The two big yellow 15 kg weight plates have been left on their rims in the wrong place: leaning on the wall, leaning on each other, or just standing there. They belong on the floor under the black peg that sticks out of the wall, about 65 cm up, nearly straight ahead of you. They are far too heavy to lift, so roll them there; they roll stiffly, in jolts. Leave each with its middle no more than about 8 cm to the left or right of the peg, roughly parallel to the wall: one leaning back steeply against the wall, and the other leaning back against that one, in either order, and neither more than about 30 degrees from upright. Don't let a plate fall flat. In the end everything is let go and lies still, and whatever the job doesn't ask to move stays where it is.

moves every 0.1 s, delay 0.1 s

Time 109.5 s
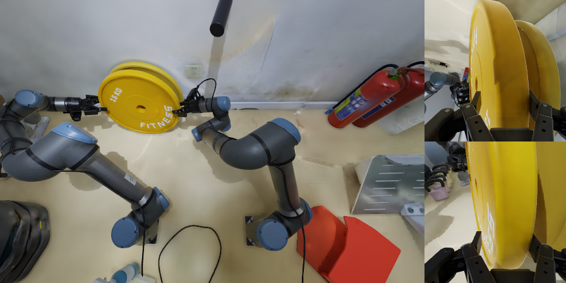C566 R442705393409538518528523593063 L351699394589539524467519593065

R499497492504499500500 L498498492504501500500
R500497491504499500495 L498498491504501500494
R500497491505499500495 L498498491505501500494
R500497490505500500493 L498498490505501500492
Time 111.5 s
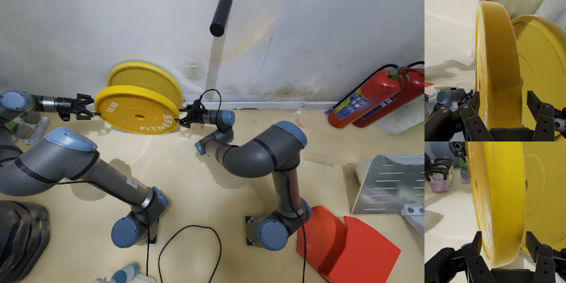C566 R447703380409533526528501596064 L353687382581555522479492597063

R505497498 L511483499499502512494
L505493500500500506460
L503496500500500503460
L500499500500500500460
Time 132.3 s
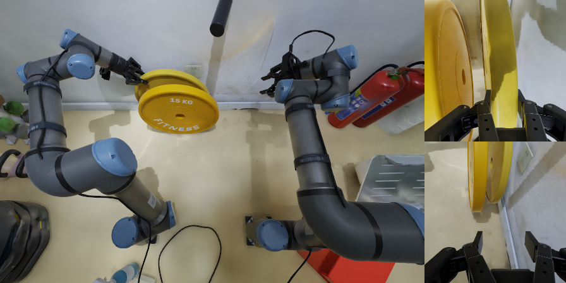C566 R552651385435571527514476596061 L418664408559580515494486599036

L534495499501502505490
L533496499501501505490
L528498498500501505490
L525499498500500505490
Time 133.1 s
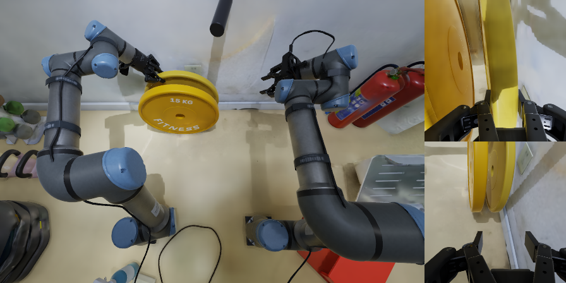C566 R552651385435571527514476596061 L440662407551585514498484599036

L509499501501500503490
L512498500
L500500500
L500500500500500500490
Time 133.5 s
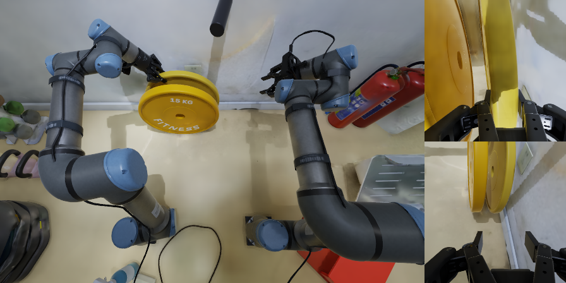C566 R552651385435571527514476596061 L441662408549586515498484599036

L491502500
L490502500
L490502501
L491502501
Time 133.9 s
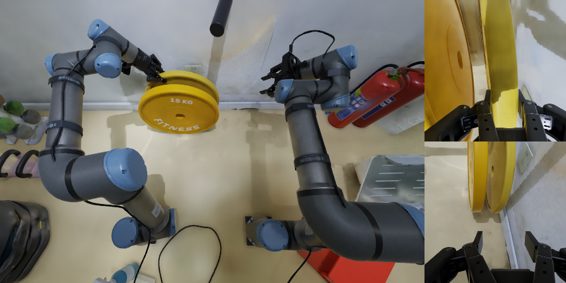C566 R552651385435571527514476596061 L440662407550586514499484599036

L495502501
L495502500
L495502500
L495502500
L495502501
L495502501
L500502500
L505502500500499499490
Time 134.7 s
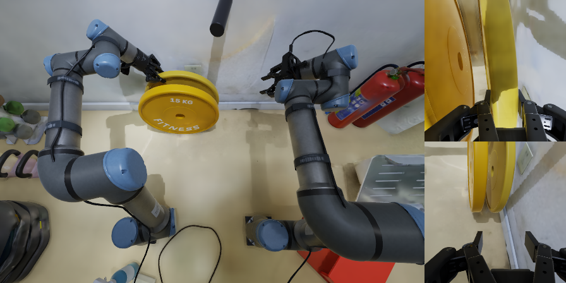C566 R552651385435571527514476596061 L440662407550586514499484599036

L509501500500500500490
L509500500
L512499499500501502490
L516498499
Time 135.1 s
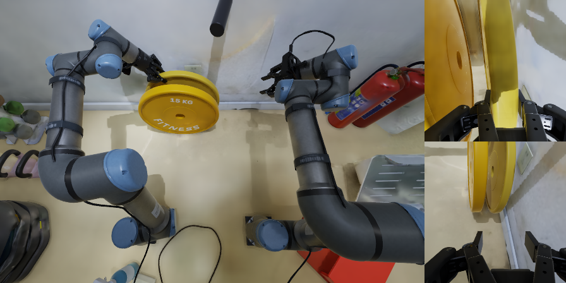C566 R552651385435571527514476596061 L441662408549586515498484599036

L518498499500501502490
L519497498
L520497498499501502490
L521497499
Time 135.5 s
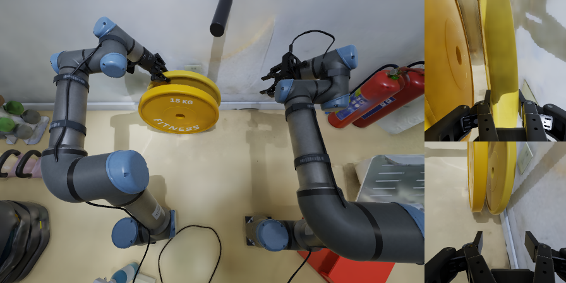C566 R552651385435571527514476596061 L446661407547587515499484599036

L500500500500500500490
L500500500500500500490
L505498500
L500499499
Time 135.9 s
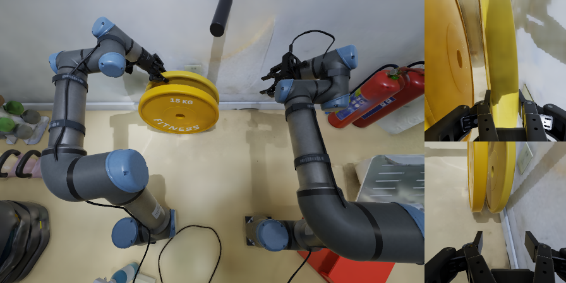C566 R552651385435571527514476596061 L443661408546588514499485599036

L494500500
L494500500
L495500501
L496500501
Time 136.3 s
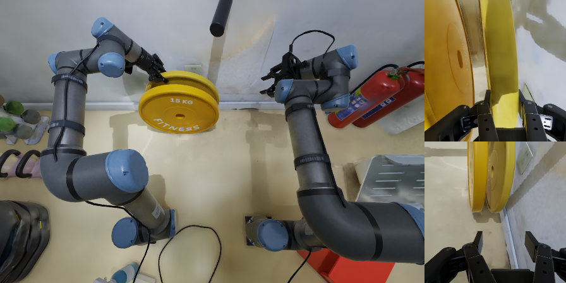C566 R552651385435571527514476596061 L443661407547587514499485599036

L497500501
L497500501
L497500501
L497500501
L497500501501500499490
L498500501501500497490
L502499500501500498490
L506498500
L511496500500500502490
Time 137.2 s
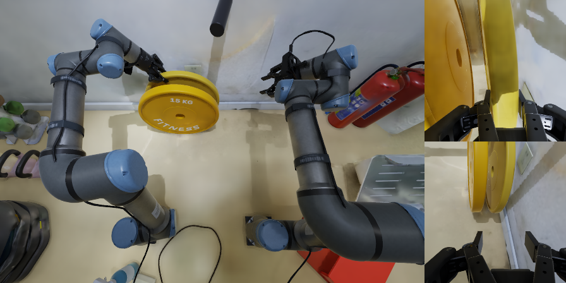C566 R552651385435571527514476596061 L443661407549586515499484599037

L517495499500501502490
L522494499500501502490
L522495499501501502490
L524495499501501503490
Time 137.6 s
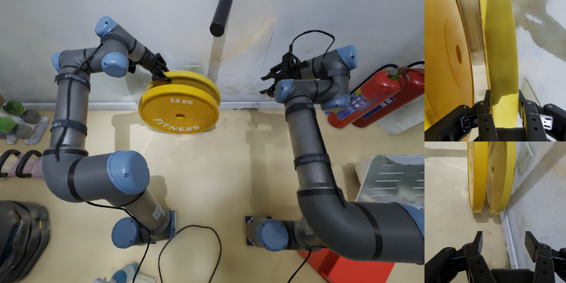C566 R552651385435571527514476596061 L447660407546588514499484599036

L525496499501501503490
L528496498500501503490
L528497499500501503490
L530498499500501503490
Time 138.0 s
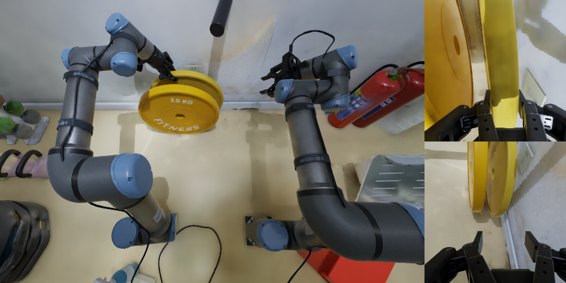C566 R552651385435571527514476596061 L456659407542589515501483599037

L531499499500501504490
L533500499500501504490
L534501499500501504490
L534502499500501504490
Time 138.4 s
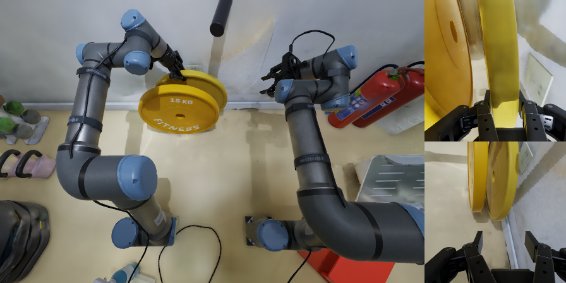C566 R552651385435571527514476596061 L467658407538591514503483599037

L534503499500501505490
L532504499500501505490
L530505499500501504490
L525506500500501504490
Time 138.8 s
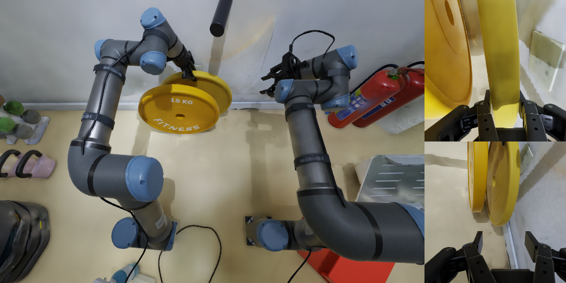C566 R552651385435571527514476596061 L480658406533593514505483598037

L522506501500500504490
L518506501500500504490
L515505500500500503490
L510505501
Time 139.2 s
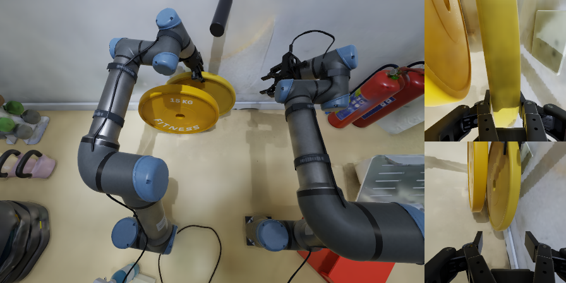C566 R552651385435571527514476596061 L488660406530594514507484598037

L507504501
L502503502
L499502502
L497501502
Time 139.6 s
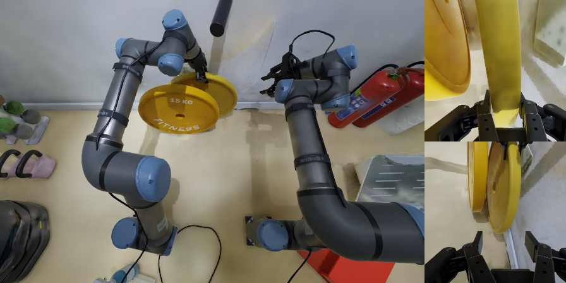C566 R552651385435571527514476596061 L492661405529595514508484598036

L496501502
L496501502
L496501502
L496501502
L496501502
L496501502
L496501502
L496501502
L496501502
L496501502
L496501503
L496501504499499502490
L495501506
L494501507
L494501507499500501490
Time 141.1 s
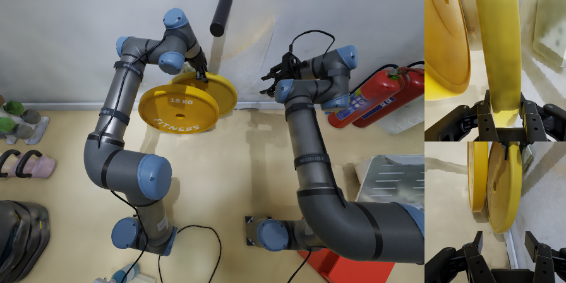C566 R552651385435571527514476596061 L492661406528595513507485599036

L494501507
L494501505499500501526
L495501503500499500526
L495501502500499500526
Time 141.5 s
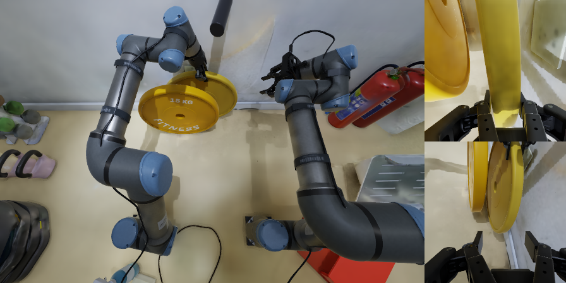C566 R552651385435571527514476596061 L491661407528595512508486599040

L499501501500500500519
L500499500500500500506
hold
hold
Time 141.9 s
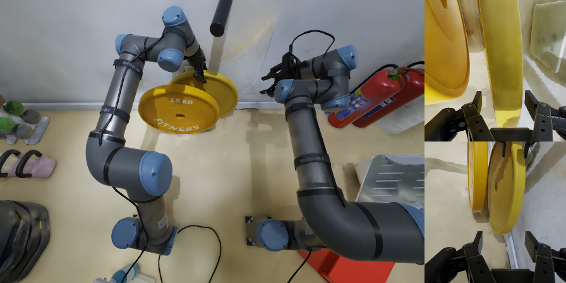C566 R552651385435571527514476596061 L490661408528595512507486599062

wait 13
L498495500
L497491499
L493480497
L490473496
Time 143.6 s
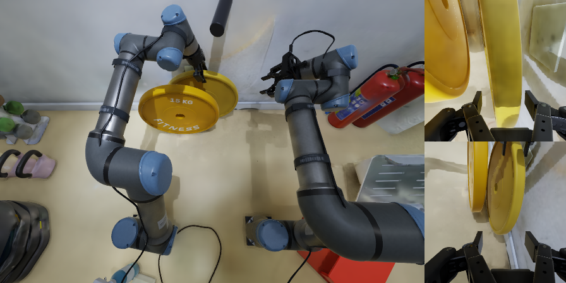C566 R552651385435571527514476596061 L490659408528595511507486599062

R496500502 L479463492500500498500
R493499504 L470460488500499496500
R485498508 L455461483501498492500
R481496511 L447464480501497490500
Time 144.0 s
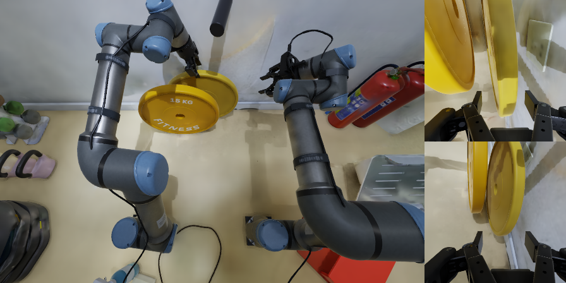C566 R550651386435571527514476596061 L481647404531594512506486599062

R471495516 L439474477500496487500
R466495520499500499500 L437480477500496486500
R457498524 L435490477500496484500
R453500525498499500500 L434495477500496484500
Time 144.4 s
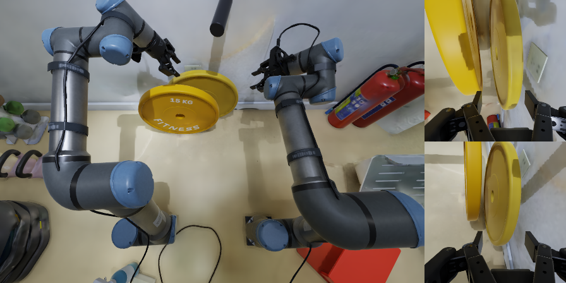C566 R539649392435571527514476596061 L460638396545588514499485599062

R450504525 L434503478500495483500
R450507525499499500500 L434508479500495483500
R455513522499499500500 L435515480500495483505
R460516520 L436519480500495484505
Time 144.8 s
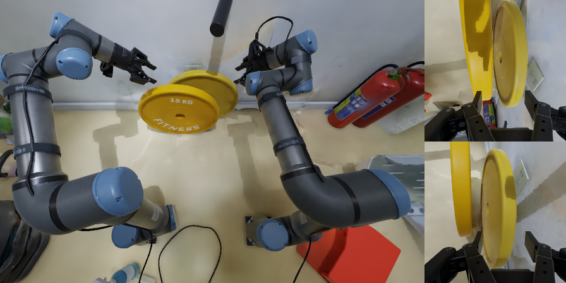C566 R521651400435572525513478597061 L435639388562576518489486598062

R470517515 L439527482500496485506
R475516511 L441531483501496486500
R485512507 L445539486500497488500
R489511504 L448545487500497490500
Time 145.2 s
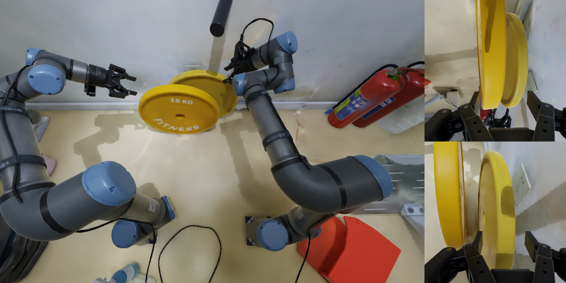C566 R510656405434572524512479597061 L413649381574563522482488598068

R496506502 L462549492500499495500
R498503500 L473551495
L492544500
L504537502
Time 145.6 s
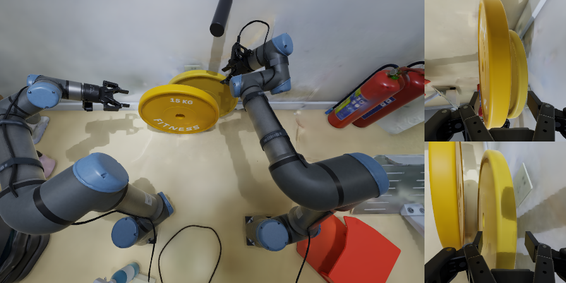C566 R508658406434572524512479597061 L400667378578558523479489597069

L512523504
L512514504
L506505502
L503503501
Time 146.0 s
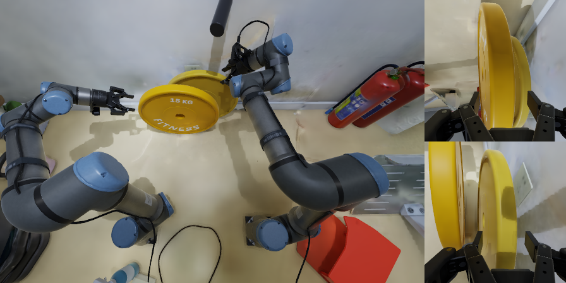C566 R508658406434572524512479597061 L403675379578558523479489597068

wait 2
R500502501 L504502500
R499504503 L508503501499500499500
R497508504 L514506501
R494510505 L517507502
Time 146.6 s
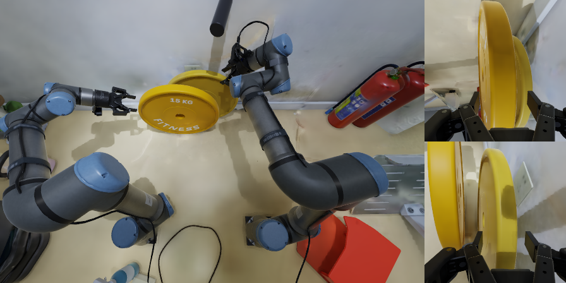C566 R508659406435572524512479597061 L405676379578558523479490597068

R491512505 L518510503
R489513506 L517509504
R490512505 L514508503
R490510504 L511507502
